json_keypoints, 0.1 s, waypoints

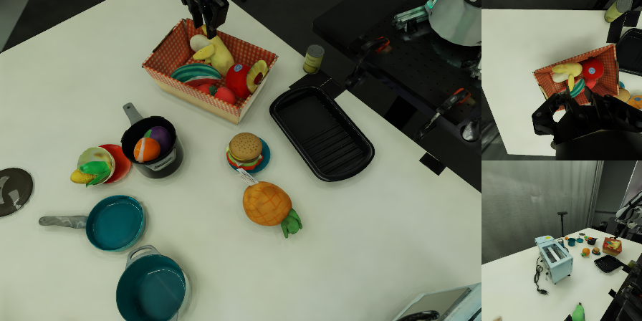R 475 -345 173, 0 1 -100, 0 100 1, 42. Camera 791 121 650, -30 -34 -89, -74 67 0
{"arm": {"points": [474.6, -346.2, 293.1, 474.8, -375.8, 172.8, 474.7, -313.7, 173.5]}}

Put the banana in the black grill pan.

{"arm": {"points": [476.6, -353.6, 286.7, 477.1, -384.6, 166.8, 474.8, -323.0, 166.7]}}
